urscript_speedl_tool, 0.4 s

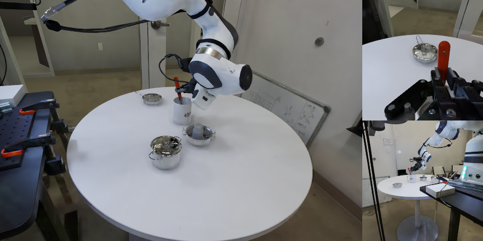R 11 323 778, -53 43 73, 80 -2 60, 17. Camera 458, 3 52 85, 100 -6 0

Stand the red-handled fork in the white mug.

speedl(in_tool([-0.001, 0.000, -0.001, -0.01, 0.00, -0.01]), a=5)
rq_move(255)
